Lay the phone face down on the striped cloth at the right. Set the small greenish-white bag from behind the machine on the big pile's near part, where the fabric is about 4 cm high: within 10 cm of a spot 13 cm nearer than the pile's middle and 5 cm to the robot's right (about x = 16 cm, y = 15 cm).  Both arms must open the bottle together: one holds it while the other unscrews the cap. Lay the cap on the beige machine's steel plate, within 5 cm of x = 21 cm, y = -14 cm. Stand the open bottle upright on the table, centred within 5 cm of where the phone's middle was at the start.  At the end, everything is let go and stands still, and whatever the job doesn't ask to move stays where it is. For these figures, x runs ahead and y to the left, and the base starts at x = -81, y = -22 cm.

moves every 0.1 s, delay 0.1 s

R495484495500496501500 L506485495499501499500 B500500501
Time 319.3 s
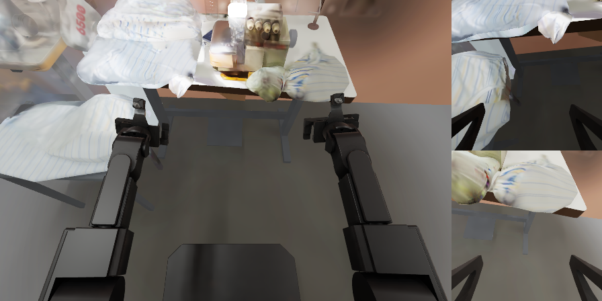C560 R579624350512552585598483497100e582601232 L439627350492554584598518498099e431601232

R490471488499491503500 L513472490498502498500
R488451485502488503500 L519454487500503497500
R491447481502488502500 L521450484500503497500
R490445480502488502500 L523447484500504496500
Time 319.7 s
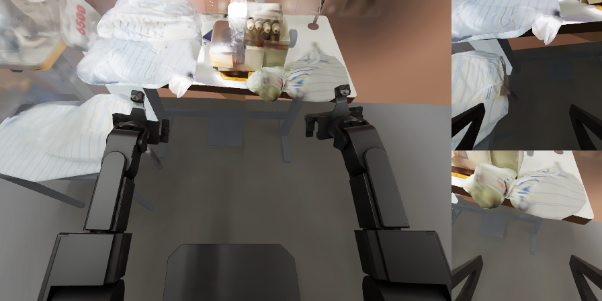C560 R573612347498554584599488510100e586599230 L442617346495560580599515495099e431601231

R490444481503488502500 L524448484500504495500
R489444481503488503500 L524447484501504496500
R489446480502488502500 L525446485500504496500
R489444482503487502500 L524444487501504496500
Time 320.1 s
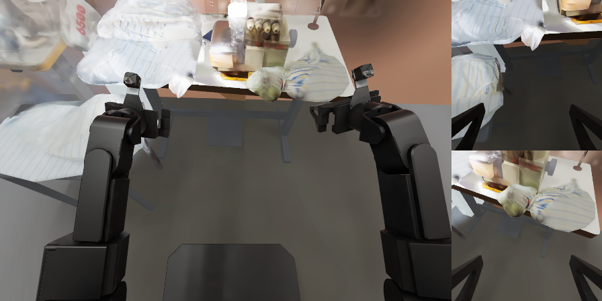C560 R568593339480554582596494528100e593596229 L450600338501565576599510490099e432601232

R489443483503487502500 L526441490503504496500
R491440486504488502500 L526442488502504496500
R489441485504488502500 L527444487501504495500
R489443484503488502500 L526443488502504495500
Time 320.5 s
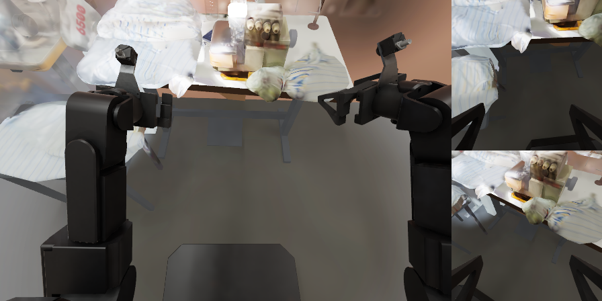C560 R562574332462553576589499545100e601592233 L457582331507568573599505486099e431599240

R488444483503488502500 L526443487502505495500e356386598
R495463491504494500500e524481514 L506466490502506508500e377397576
R499484497504498499500e517487503 L501485491500504507500e435431544
R499503496499498498500 L502499492499504506500
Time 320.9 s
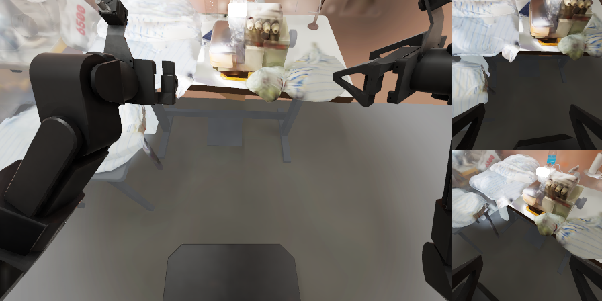C560 R559556328452548573584500555100e608587240 L464565329513566574599498484099e405579262

R496504497 L506504495
R496504497 L503501498
R496504497 L502498499
R496504498 L502498500
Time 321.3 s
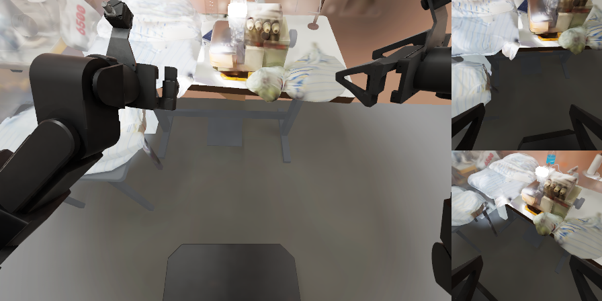C560 R559556327452549573583499555100e610585240 L465566327513568573598500482099e400573265

R497502498 L502497500
L501498500
hold
hold
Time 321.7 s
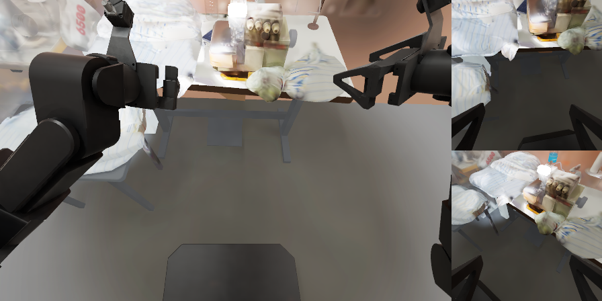C560 R559557327451550572583500556100e610585240 L465565327514567573598500482099e400572266

hold
B505500500
B510500500
B515500500
B519500500
B520500500
B521500499
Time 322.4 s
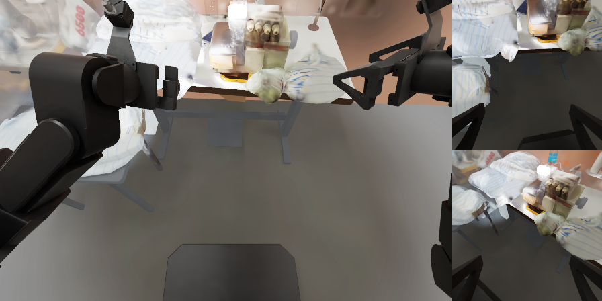C561 R559561330450550571582500558100e611590244 L466570329513567573599500483099e401577266

B521501499
B521501499
B521501500
B521501500
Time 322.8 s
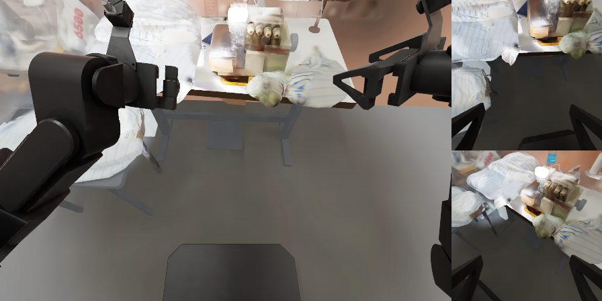C560 R559561323451550572583500556100e610589236 L466569324514567573598500481099e400576263

B521501500
B521501499
B521501499
B520501499
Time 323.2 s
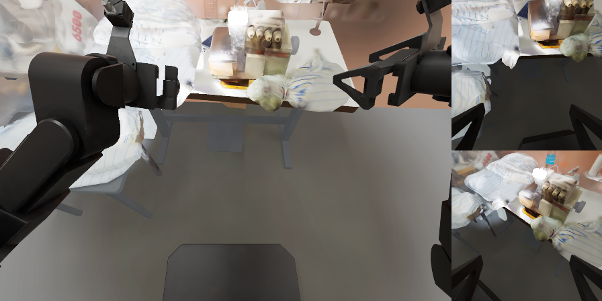C561 R559563328450550571582500557100e611591241 L466571327513567573599500483099e401578265

B520501499
B520501500
B521501499
B521501499
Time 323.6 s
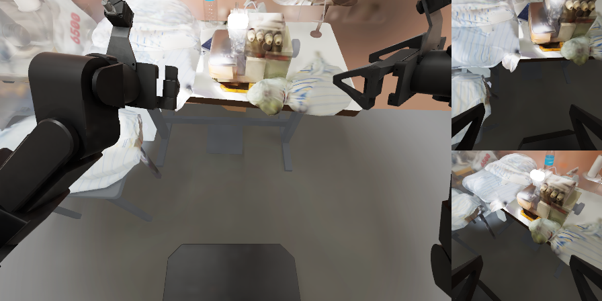C560 R557563329450550571582500557100e609591243 L463571328513567573599500483099e399578266

B521501499
B521501499
B521501499
B521501499
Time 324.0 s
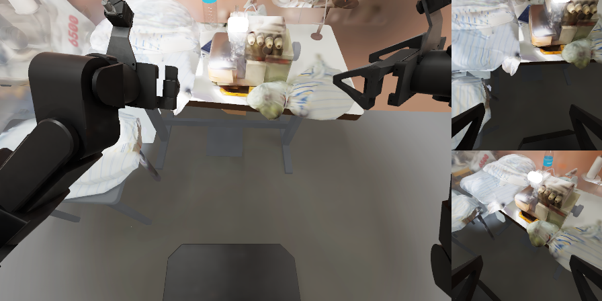C561 R559563332451550572582500557100e610592245 L466572332513567573598500482099e401579270

B521501499
B521501499
B521501499
B521501499
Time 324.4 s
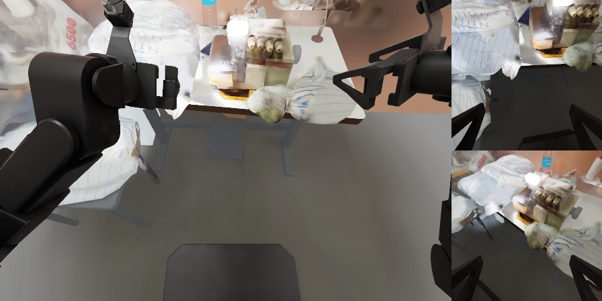C560 R559563329451550571582500557100e611591242 L466571329513567573598500482099e401578267

B521501499
B521501499
B521501499
B520501500
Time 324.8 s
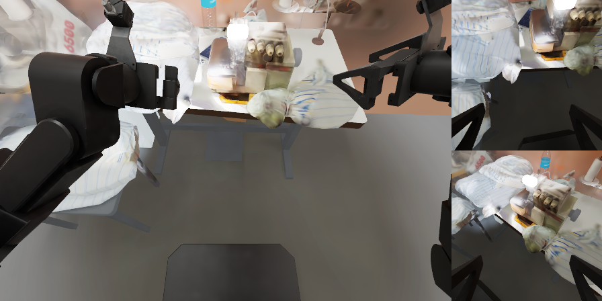C560 R562560329450550571582500557100e614588242 L469568328513567573598500483099e404575267

B520501499
B520501499
B521501499
B521501499
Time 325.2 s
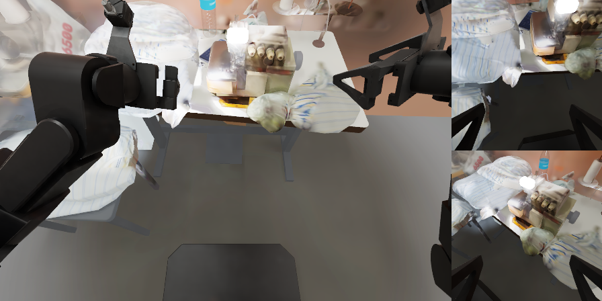C561 R556562330450550571582500557100e609591244 L463571329513567573599500483099e399577267

B521501499
B521501499
B521501499
B521501500
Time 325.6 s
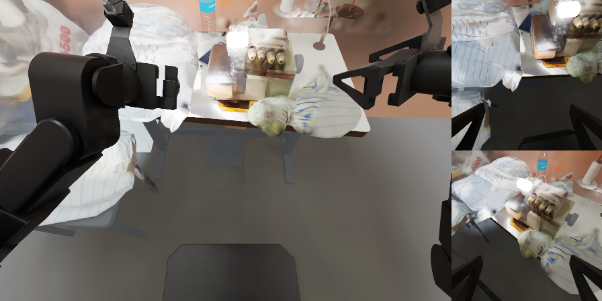C560 R559565325451550572582500557100e610594238 L466573325513567573598500482099e401580263

B521501499
B521501499
B521501499
B521501499
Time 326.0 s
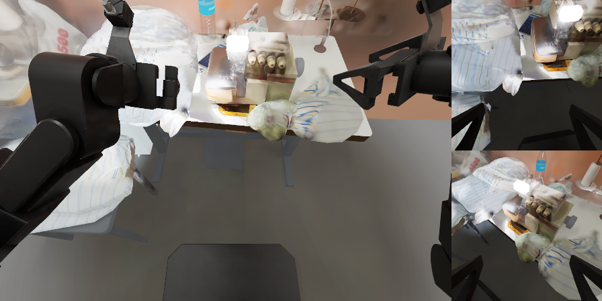C561 R557563329450550571582500558100e610591243 L464571328513567573599500483099e400578266

B521501499
B521501499
B520501499
B520501499
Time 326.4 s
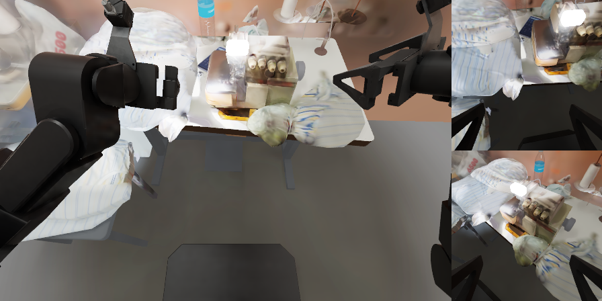C561 R560559329451550571582500557100e612587242 L467567329513567573598500482099e402574267

B520501499
B521501499
B521501499
B521501499
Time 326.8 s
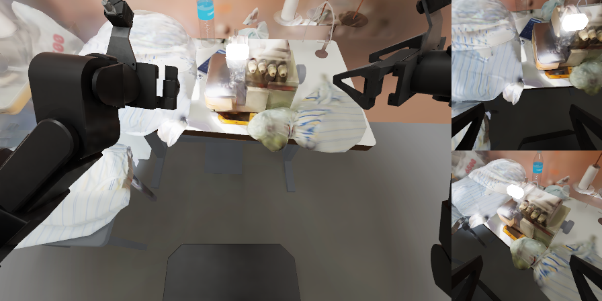C560 R557561329451550572583500556100e608590242 L463570329513567573598500482099e398577268

B521501499
B521501499
B521501499
B521501499
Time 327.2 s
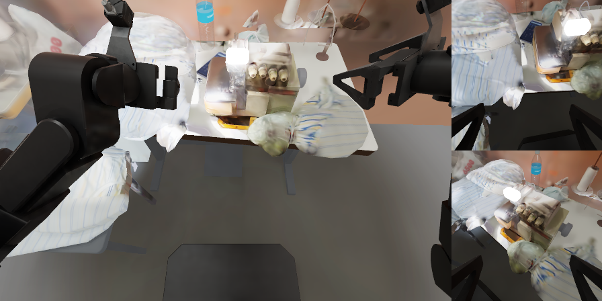C560 R556563329450550571582500557100e608591243 L463571328513567573599500483099e399578266

B521501499
B521501499
B521501499
B521501499
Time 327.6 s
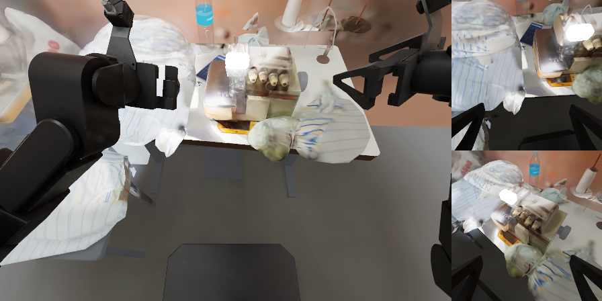C560 R554562326450550571582500557100e607591240 L461571325513567573599500483099e397578263

B521501500
B521501500
B520500499
B520500499
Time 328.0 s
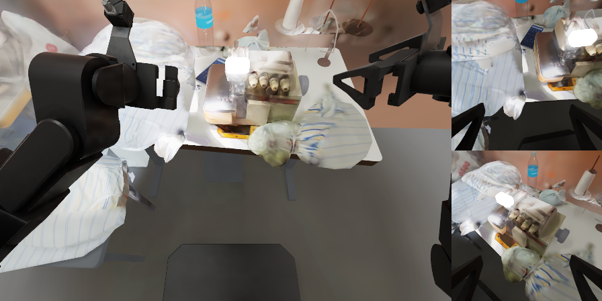C560 R558561328451550571582500557100e609590241 L465570328513567573598500482099e400577266

B520500499
B521501499
B521500499
B521500499
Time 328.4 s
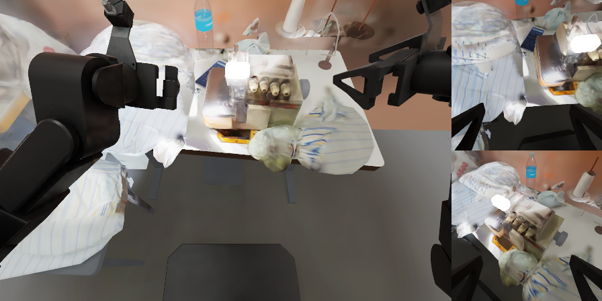C561 R558561329450550571582500557100e610589243 L464569329513567573598500483099e400576267

B521500499
B521500499
B521500499
B521500499
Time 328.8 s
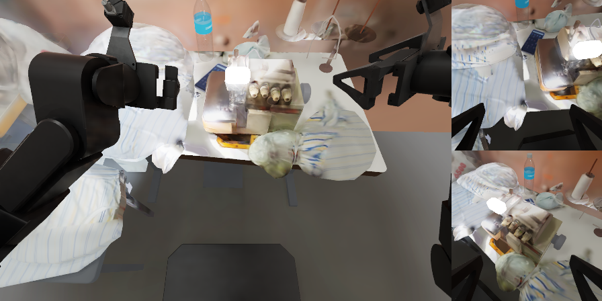C561 R558563328450550571582500557100e610591242 L464571328513567573599500483099e400578265

B521500499
B521500499
B521500499
B521500499
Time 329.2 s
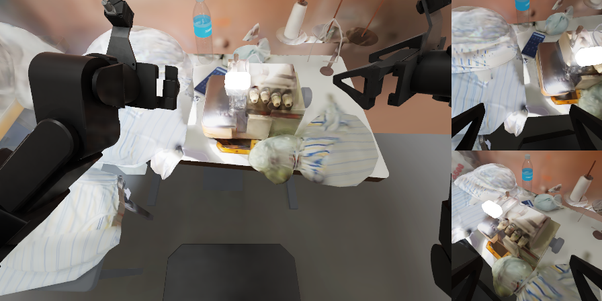C561 R552560328450550571582500557100e604589241 L459569327513567573598500483099e395576265

B521500499
B521500499
B521500499
B520500500
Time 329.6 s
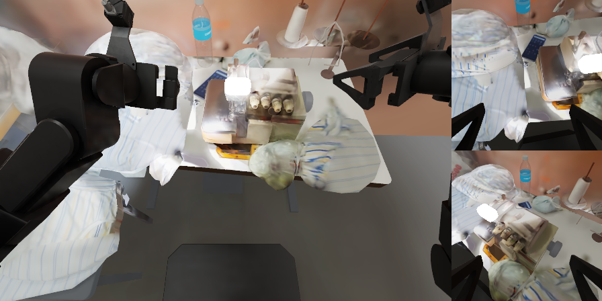C560 R557561329450550571582500557100e609590243 L464570329513567573598500483099e399577267

B520500499
B520500499
B521500499
B521500499
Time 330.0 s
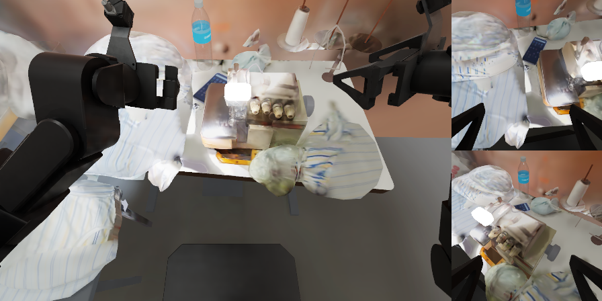C560 R560562328451550572583500556100e610590241 L466570328514567573598500481099e401577267

B521500499
B521499499
B521499499
B521499499
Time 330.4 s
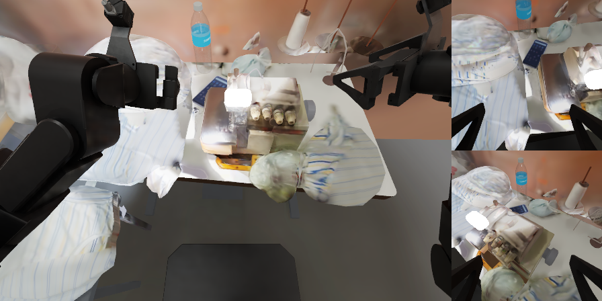C561 R558559327450550571582500557100e610588241 L464568326513567573598500483099e400575264

B521499499
B521500499
B521500499
B521500500
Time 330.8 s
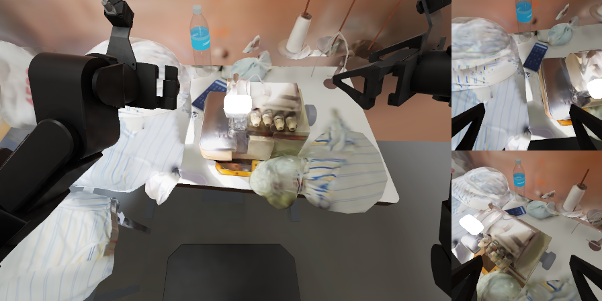C560 R559562332450550571582500557100e612590245 L466570331513567573599500483099e402577269

B521499500
B521499499
B521499499
B521499499
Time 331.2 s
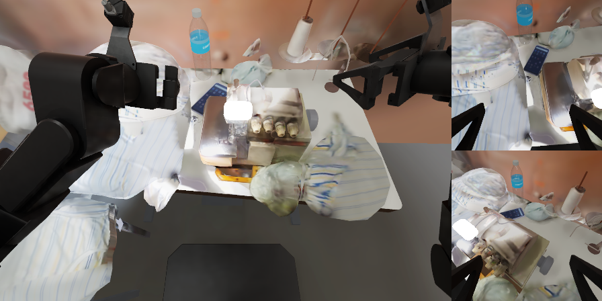C561 R560564329451550571582500557100e612593243 L467573329513567573598500482099e402580267

B521500499
B521500499
B520500499
B520499499
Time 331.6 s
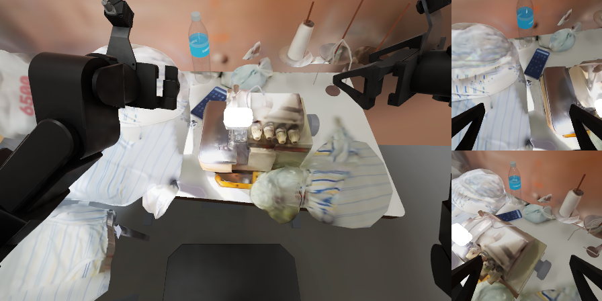C560 R565562332450550571582500557100e617590246 L472570331513567573599500483099e407577269

B520499499
B521499499
B521499499
B521499499
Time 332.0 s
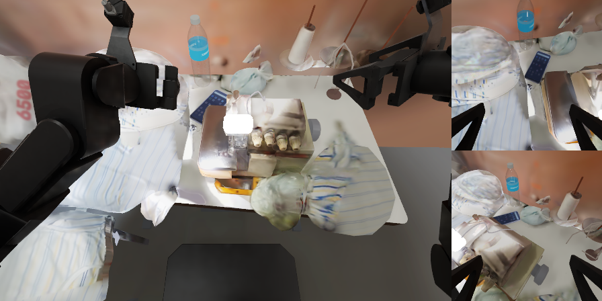C560 R557562328450550571582500558100e610591242 L464571327512567573599500483099e400578264

B521500499
B521500499
B521500499
B521499499
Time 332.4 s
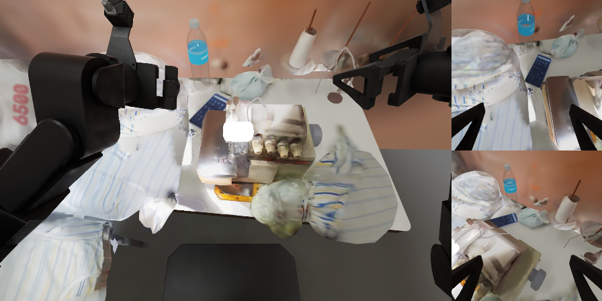C560 R559562329451550572583500556100e610590242 L466570330514567573598500481099e400577269

B521499499
B521499499
B521499499
B521499499
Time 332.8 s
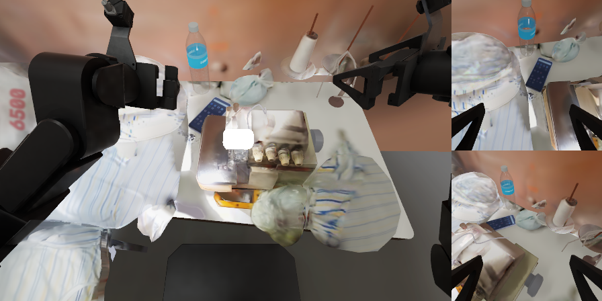C561 R559561329451550572583500556100e610590242 L465570329514567573598500481099e400577268

B521500499
B521500500
B521500499
B521499499
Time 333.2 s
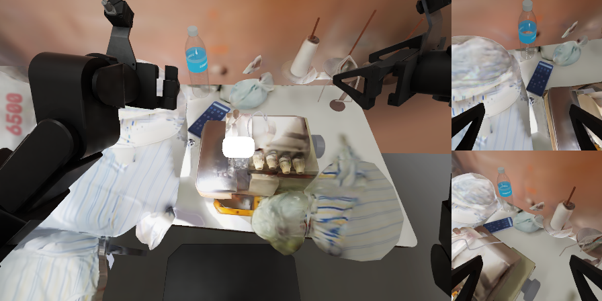C561 R556562329450550571582500558100e608590243 L463570328513567573599500483099e398577266

B520499499
B520499499
B520499499
B521499499
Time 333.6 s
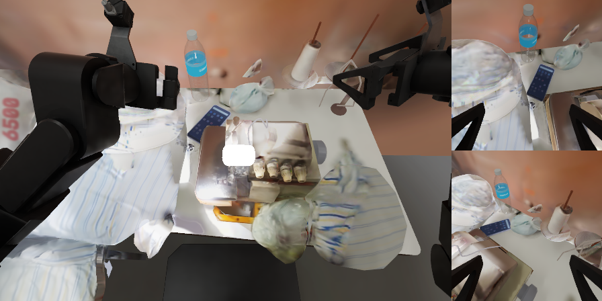C561 R558563328451550571582500557100e609591242 L465571328513567573598500482099e400578266

B521500499
B521500499
B521500499
B521499499
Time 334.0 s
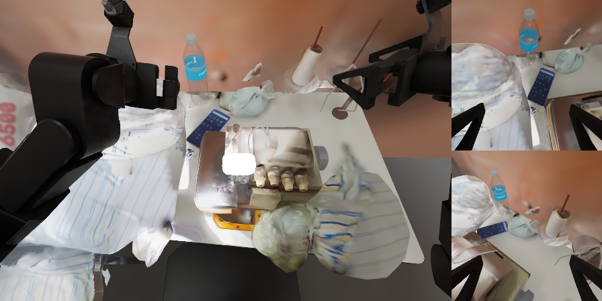C560 R558562329450550571582500557100e610591243 L465571328513567573599500483099e400578266

B521499499
B521499499
B521499499
B516499499
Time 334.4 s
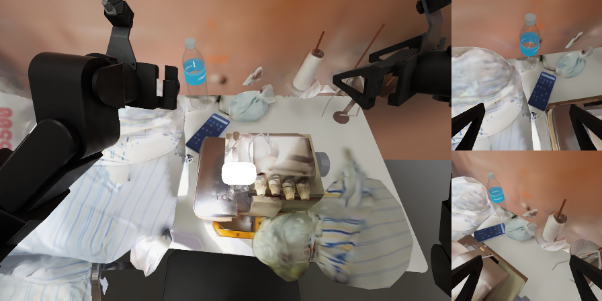C560 R556562329450550571582500557100e608591242 L463571328513567573599500483099e398577266

B511499500
B506499500
hold
hold
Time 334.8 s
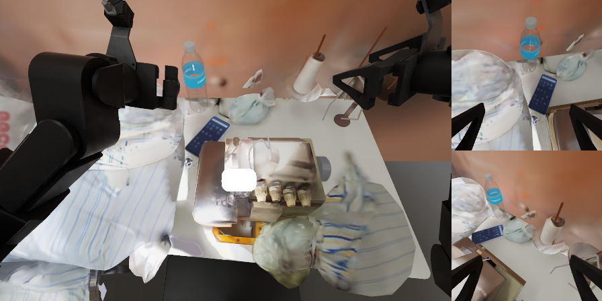C560 R559564332451550571582500557100e611593245 L466573332513567573598500482099e401579270

hold
L505507504495503502500
L510515508490505504500
L511518515487506507500e494463534
L511520517486507508500e498463535
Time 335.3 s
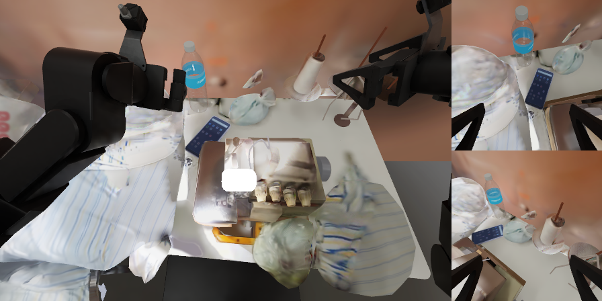C560 R559564332451550571582500557100e611593245 L470577332516574565597499476099e401575275

L510521519486506509500
L511523517485506508500
L513523518485506507500
L517522518485507506500e516478530
